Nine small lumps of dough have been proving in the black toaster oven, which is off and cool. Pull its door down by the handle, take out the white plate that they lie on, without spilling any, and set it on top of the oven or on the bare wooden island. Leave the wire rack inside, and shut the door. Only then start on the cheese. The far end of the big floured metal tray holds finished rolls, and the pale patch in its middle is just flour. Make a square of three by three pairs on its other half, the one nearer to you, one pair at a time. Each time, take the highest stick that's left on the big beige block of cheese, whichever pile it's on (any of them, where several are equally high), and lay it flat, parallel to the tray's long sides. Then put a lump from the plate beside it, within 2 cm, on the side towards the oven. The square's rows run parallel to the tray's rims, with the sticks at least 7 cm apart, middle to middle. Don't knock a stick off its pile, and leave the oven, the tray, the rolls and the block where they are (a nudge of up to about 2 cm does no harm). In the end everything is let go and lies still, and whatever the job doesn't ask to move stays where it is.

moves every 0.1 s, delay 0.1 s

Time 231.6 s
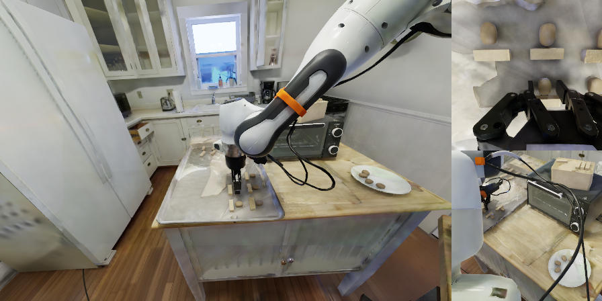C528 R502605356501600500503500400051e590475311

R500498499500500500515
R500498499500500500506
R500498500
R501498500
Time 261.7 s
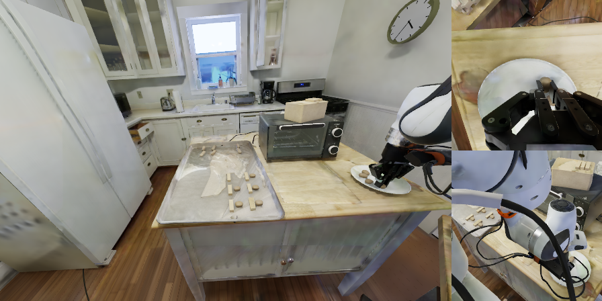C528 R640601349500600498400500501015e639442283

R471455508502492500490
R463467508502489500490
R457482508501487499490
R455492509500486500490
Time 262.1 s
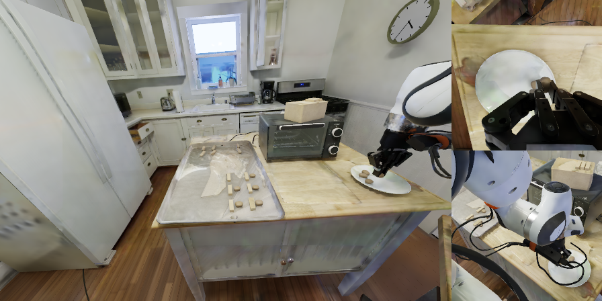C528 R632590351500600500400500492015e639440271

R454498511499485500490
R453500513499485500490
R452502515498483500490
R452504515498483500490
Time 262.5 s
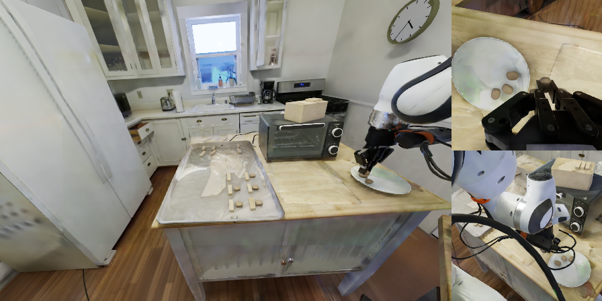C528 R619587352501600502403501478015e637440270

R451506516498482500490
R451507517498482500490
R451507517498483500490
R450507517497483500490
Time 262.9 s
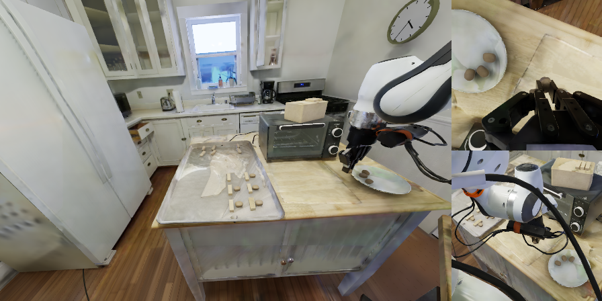C528 R603586355501600502409502459015e633441274

R449507516497482500490
R449507516497482500490
R449508516498482501490
R449509517498482500490
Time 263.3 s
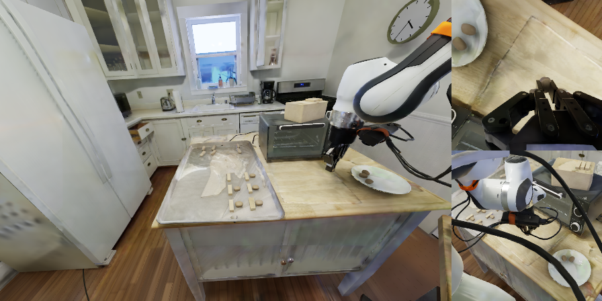C528 R589586357501600502417502444015e629442280

R449509517498482500490
R449509517498482500490
R449510517498482500490
R450510518498482499490
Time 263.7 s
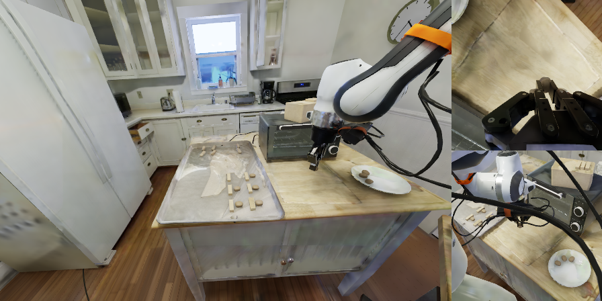C528 R574585360500600502428501431015e625444285

R450511518498481499490
R450511519499481498490
R451512519499481498490
R450512519499481498490
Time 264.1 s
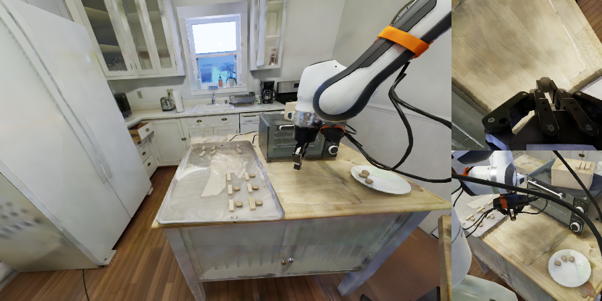C528 R559585362499600501440500420015e620447291

R450512519499481498490
R450513520499481499490
R450513520499481499490
R450514520499481498490
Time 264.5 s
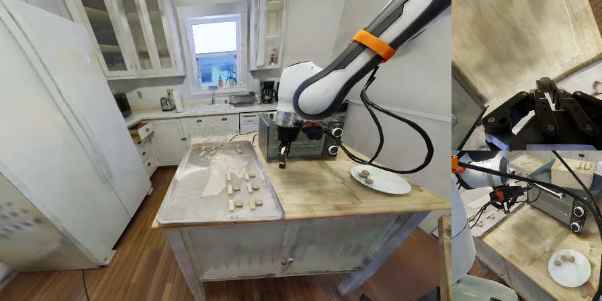C528 R545584364499600500455500411015e615450297

R450515520500481498490
R449515520500481498490
R448516520500481499490
R449516520499482499490
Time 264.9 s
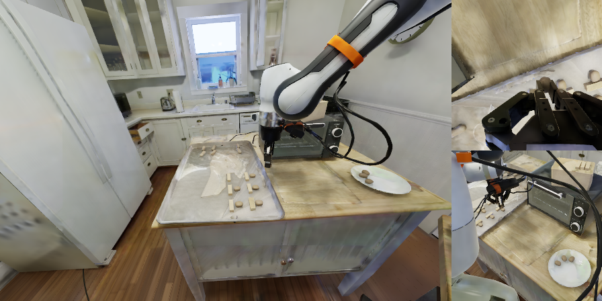C528 R531584367499600500472500404015e609456302

R449516521499482498490
R449517521500481498490
R449517522500481498490
R450525521500484499490
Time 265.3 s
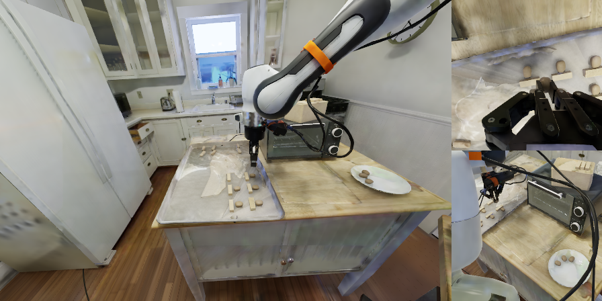C528 R517584370500600500489500401015e602462308

R452532521500487499490
R456536520500489499490
R468534518500492498490
R479537516500495498490
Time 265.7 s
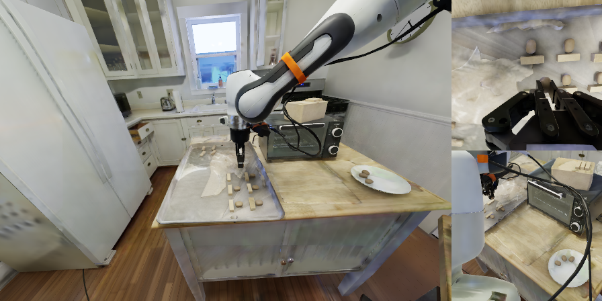C528 R504588372499600499500499400015e596471312

R489537514501497498490
R494537513501497498490
R497535512501498498490
R496532511
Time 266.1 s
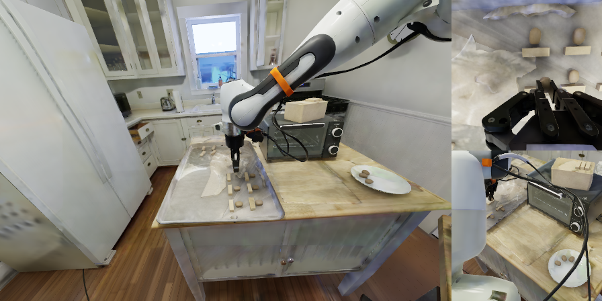C528 R502594373500600498501498400015e593476315

R497530511
R497528511502498499490
R497527511503498499490
R497527511503498500490
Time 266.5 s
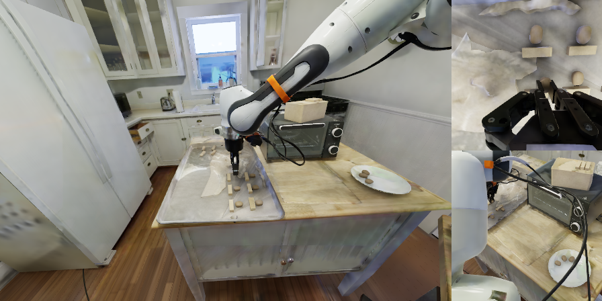C528 R501598373500600497501497400015e591479316

R497527511503498500490
R498525511503499500490
R499522511503499499490
R499520511503499499490
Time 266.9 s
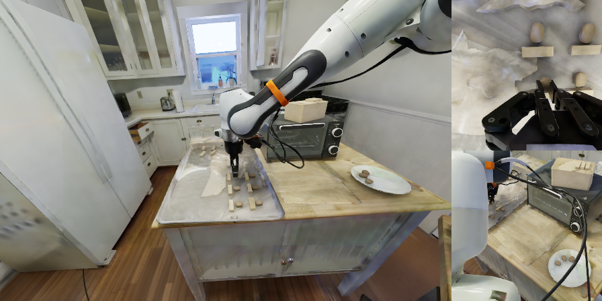C528 R501600373500600497501497400015e591480317

R499518511503499499490
R499518511503499499490
R500518511503499499490
R499517509
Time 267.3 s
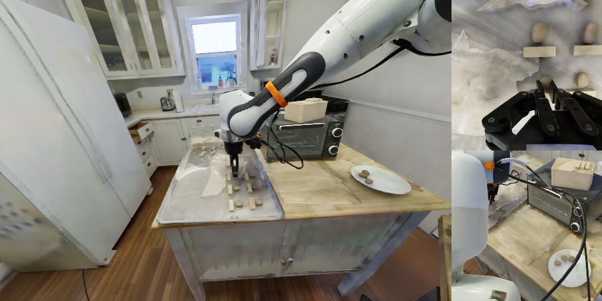C528 R501601374501600499502499400015e590481317

R499513506
R498506503
R499500502
hold
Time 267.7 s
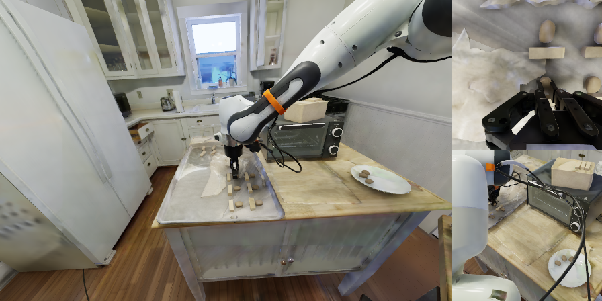C528 R501604375501600500503500400015e589483318

hold
hold
hold
R501500499500500500540
R501500499500500500540
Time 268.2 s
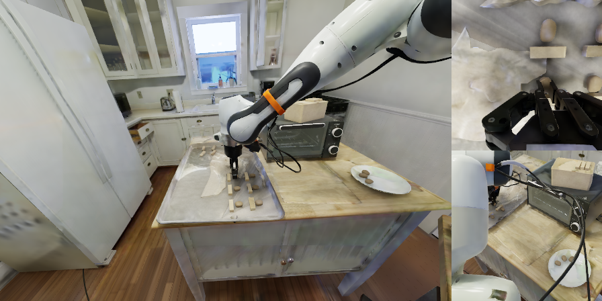C528 R500604376501600500503500400015e589484318

R501500499500500500540
R501499499500500500540
R500498499500500500532
R500497499500500500524
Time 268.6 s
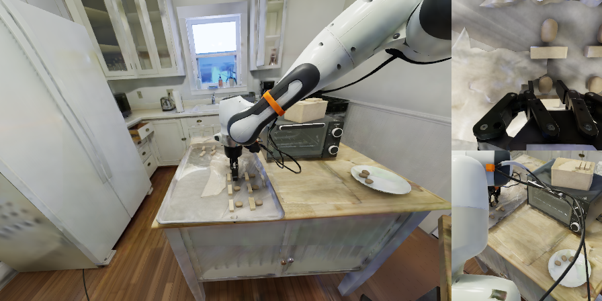C528 R500605376501600500503500400051e589484318

R501498499500500500515
R501498498500500500506
R501498498
R501498498
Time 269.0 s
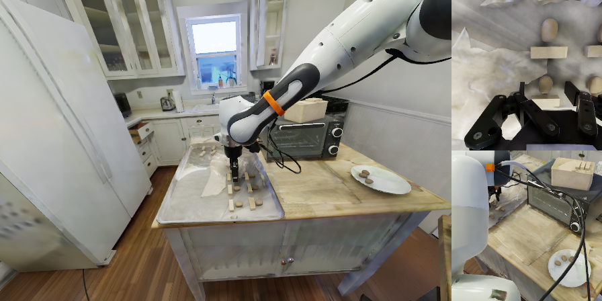C528 R500605376501600500503500400066e589484318

R501498498
R501498498
R501498498
R501498499
R501498499
R503477499
R505457500
R513440504499498500500
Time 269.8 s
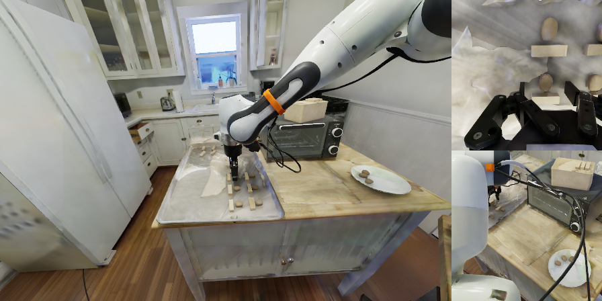C528 R500601377500600502503502400066e590481317

R523432506498497499500
R536435511497495499500
R545442514496494499500
R551450516496494500500
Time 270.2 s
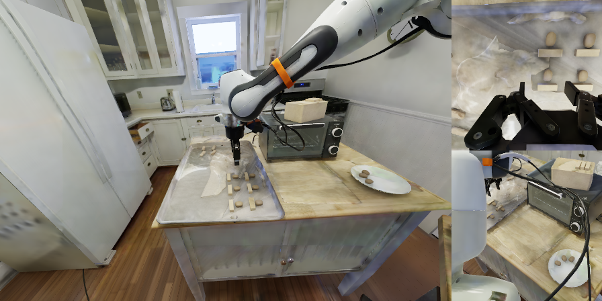C528 R506581382501600504505504400066e596472314

R552454516495494501500
R551456515495493501500
R550455514495493501500
R548454513495493501500
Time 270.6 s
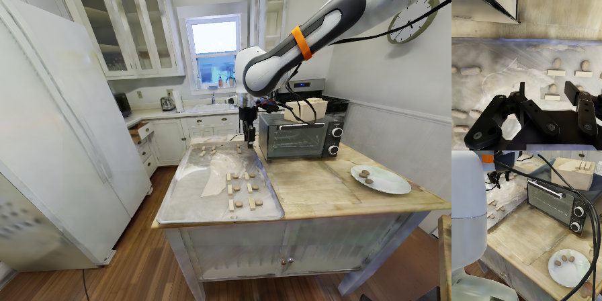C528 R522567390502600504510504401066e606464312

R547453513495493501500
R546453514495492502500
R545453515495492502500
R544454515495492503500
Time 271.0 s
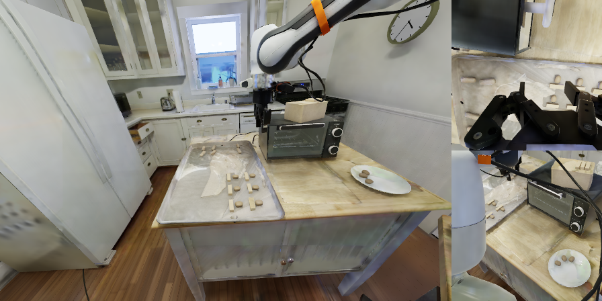C528 R537553398503600504515503401066e613458309

R543454516495492503500
R543456518496492503500
R543457521496492503500
R539463520496493503500
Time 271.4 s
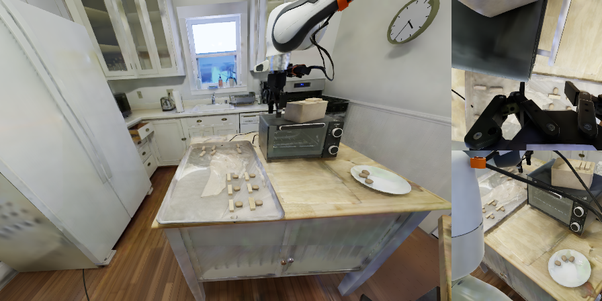C528 R552540404504600504520503402066e619454306

R535469520495493504500
R531475519495494504500
R530480519496494504500
R531482520496494504500
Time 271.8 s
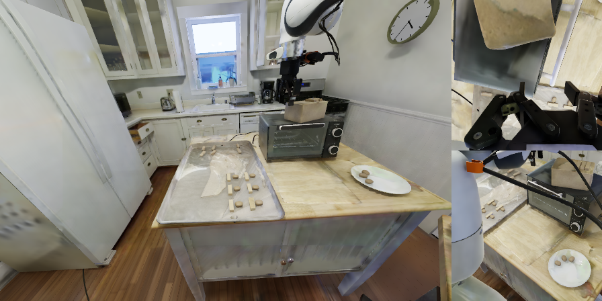C528 R565532411504600503523502403066e623453305

R530484520496494504500
R532485521496493504500
R533488522496493505500
R531490522496494505500
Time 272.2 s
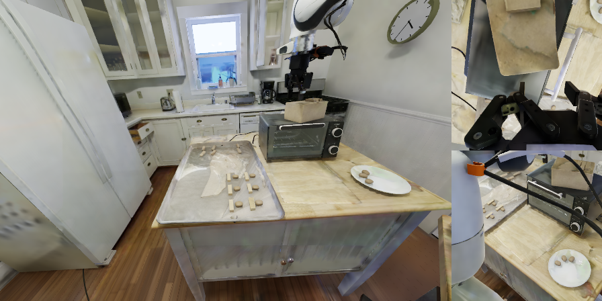C528 R577528417505600503527502404066e626453306

R532494523496494505500
R531496524496494505500
R528499524496493505500
R517501520496494505500
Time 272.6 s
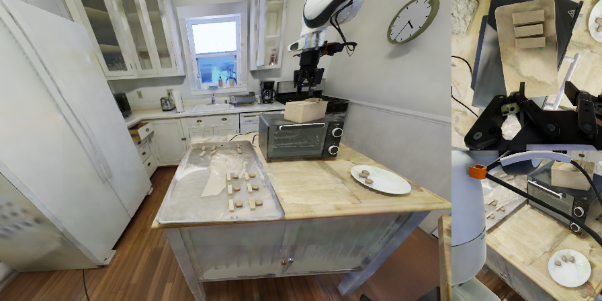C528 R590525422505600503530501405066e628453308

R513502518496495506500
R509502516496496506500
R509501515497496506500
R508500514497497505500
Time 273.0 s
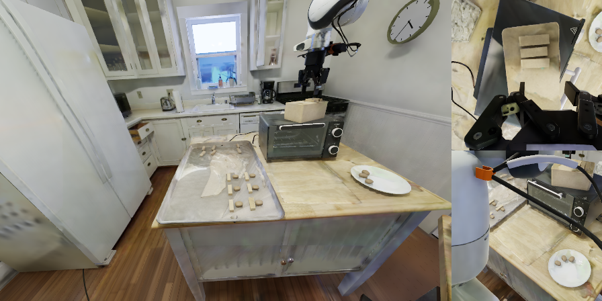C528 R596526426505600503532501405066e630454310

R506500512497497505500
R503500511497497505500
R502501510497497505500
R502502510497497505500
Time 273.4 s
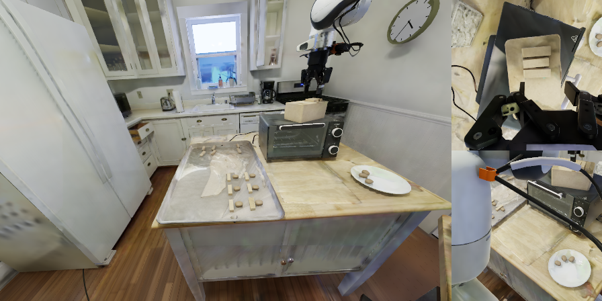C528 R600525428505600503531501405066e631455311

R502502510497497505500
R502502510497497505500
R499501509497497505500
R497501507497497505500
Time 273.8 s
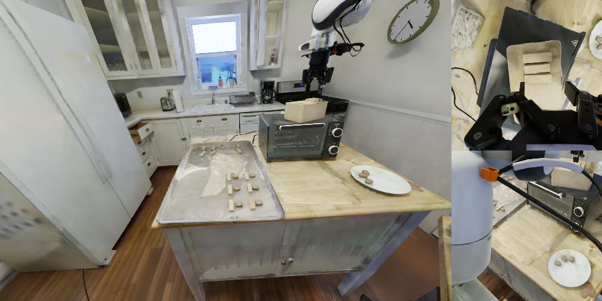C528 R602525430505600502531501405066e631456312

R495501506497496505500
R494501505497496505500
R494502505497497505500
R494502505497497505500
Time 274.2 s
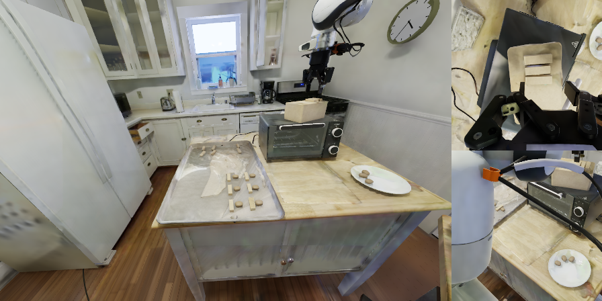C528 R602525430505600502532500405066e631456313

R495501506498498505500
R497500505499498503500
R498499503
R499498501
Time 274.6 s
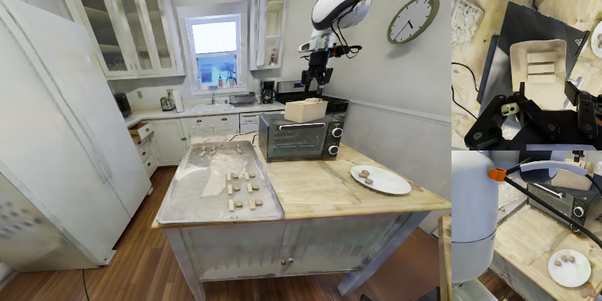C528 R601526431501600500534500406066e632458315

R499498499
R499499499
R499500498
R499500498
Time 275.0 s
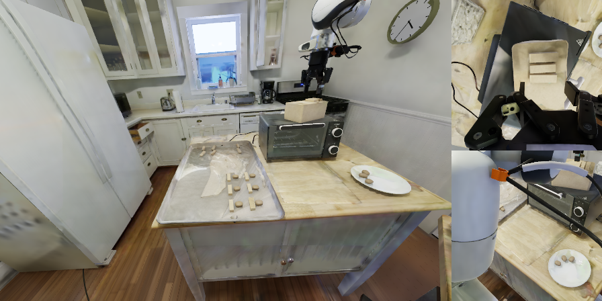C528 R601526431500600500535500406066e632458315

R499500498
R499500498
R499500498
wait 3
R502500499
R501508498
R501514498
R501518498500501500500
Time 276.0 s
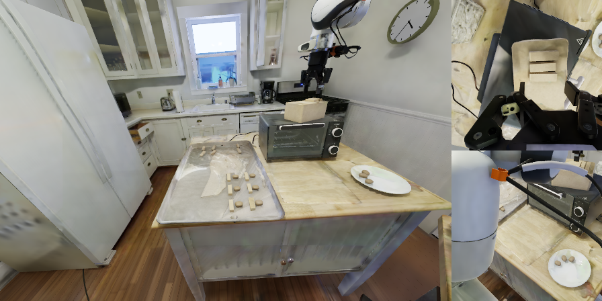C528 R601527431501600499535499406066e631458315

R501517500
R501515502
R501513503502502500500
R502512504502502500500
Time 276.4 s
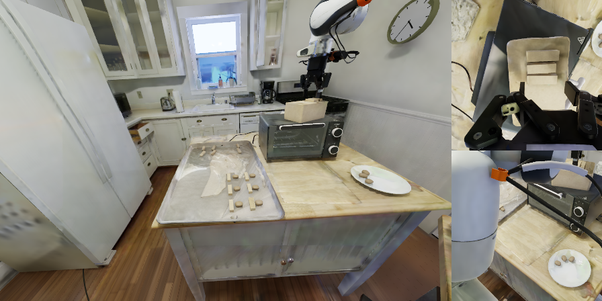C528 R600531430501600498535498407066e631458315

R502511504502503500500
R503511504502502500500
R503509505502502501500
R503506505503502501500
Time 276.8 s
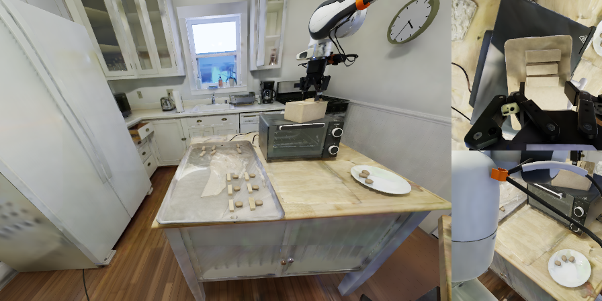C528 R600534429501600498535497406066e631458315

R503504505503502500500
R503502505502502500500
R502501504
R502501504
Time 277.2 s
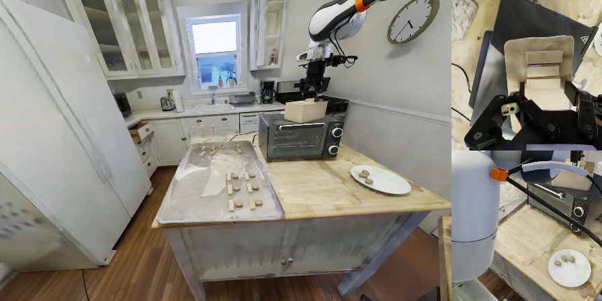C528 R600535430501600498534498406066e632458315

R502501504
R503501502
R502501501
hold
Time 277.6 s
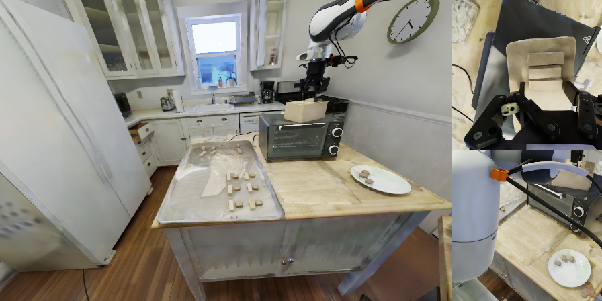C528 R600535431500600499533499406066e632458315

hold
hold
hold
R500499499500500500460
R500499499500500500460
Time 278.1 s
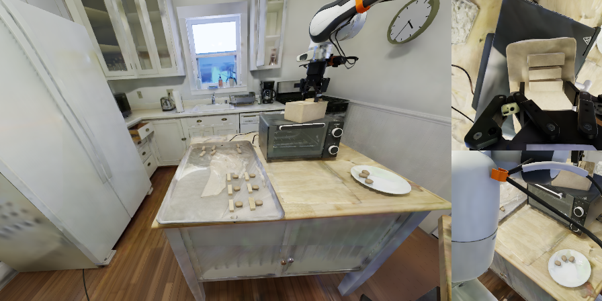C528 R601535431500600499533499406064e632458315

R500499499500500500460
R500500500500500500460
R500500500500500500460
R500500500500500500460
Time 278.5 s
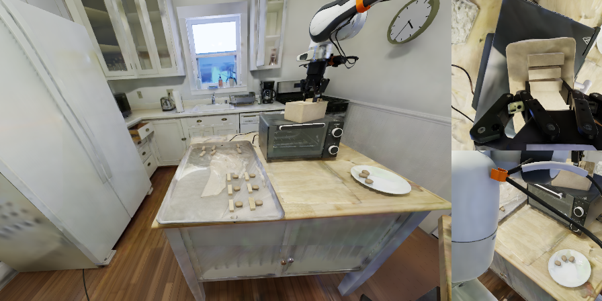C528 R601535431500600500533499406051e632458315

R500500500500500500460
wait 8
R496480497
R492460494
R480460485
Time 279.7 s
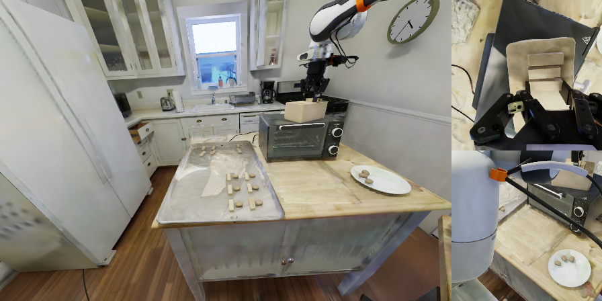C528 R600533430500600500533500406051e631457314

R468468477
R461482472499501500490
R458495469498502500490
R459503467498503500490
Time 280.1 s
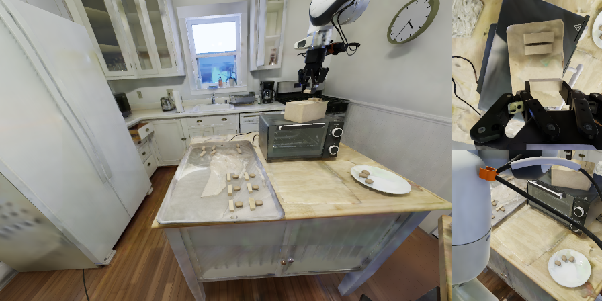C528 R591524425501600502532502405051e630454310

R462505467498503500490
R462506468499503501490
R462506469499503501490
R462507470499503501490
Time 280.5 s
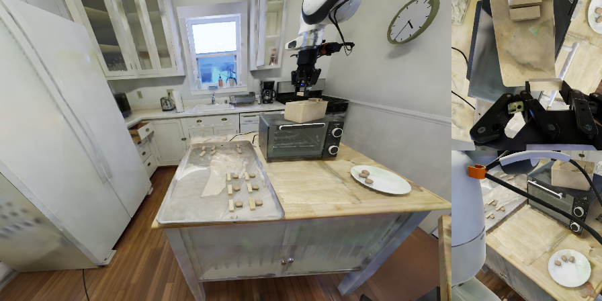C528 R579525416502600500529500404051e627452306

R462509470499503501490
R461510470500503502490
R462511471500503502490
R462513470500503502490
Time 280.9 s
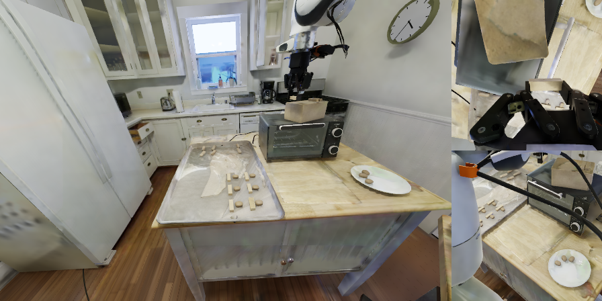C528 R569528408502600500527500404051e625451303

R462514470499503502490
R463515471499503502490
R463517472499503502490
R463518472499503502490
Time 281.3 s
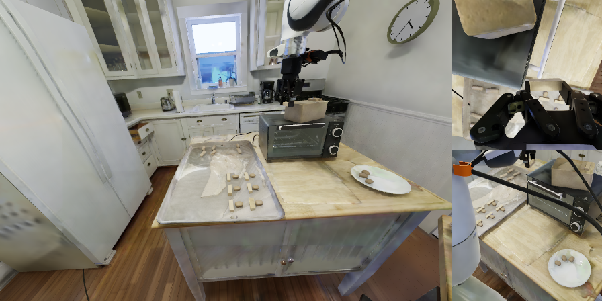C528 R557534399502600500524500403051e623450300

R464519473500503501490
R464520473500503501490
R465521474500503501490
R466521475500503501490
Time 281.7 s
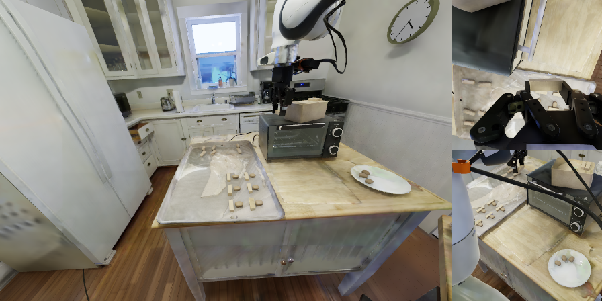C528 R547540390501600500521500402051e620449298

R466521476
R465522477500503500490
R465522479
R463524480500503500490
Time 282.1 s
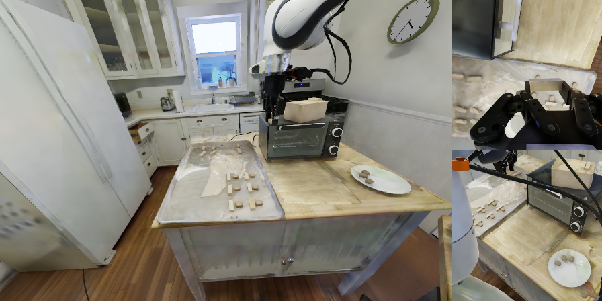C528 R537546381501600499518499402051e618450298

R462525481
R463526482501502500490
R462526481501502500490
R462526481501503500490
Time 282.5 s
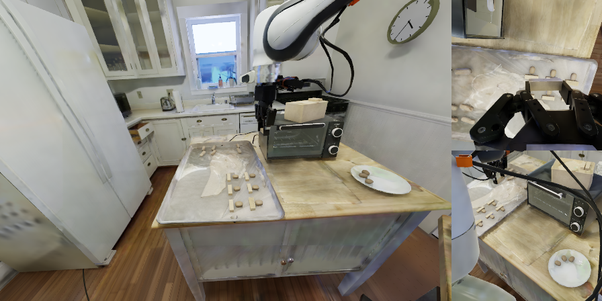C528 R528554373500600500516500401051e614451299

R462525481
R462525481500502500490
R461525481500502500490
R461525482500503500490
